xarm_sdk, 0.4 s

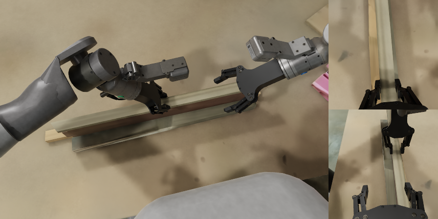R 349 -138 214, -1 80 -60, 100 3 1, 72. L 389 -1 143, 2 -54 -84, -100 -3 0, 29. Camera 119 55 777, 36 -7 -93, -20 -98 0
right.set_servo_cartesian([348.9, -138.3, 214.3, 178.8, -52.8, 92.6])
right.set_gripper_position(840)
left.set_servo_cartesian([389.1, -0.7, 142.8, 179.8, -32.6, -87.9])
left.set_gripper_position(340)

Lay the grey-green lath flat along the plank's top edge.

right.set_servo_cartesian([348.8, -138.4, 214.2, 179.0, -52.8, 92.4])
right.set_gripper_position(843)
left.set_servo_cartesian([389.9, -1.6, 144.6, 180.1, -32.3, -88.5])
left.set_gripper_position(702)
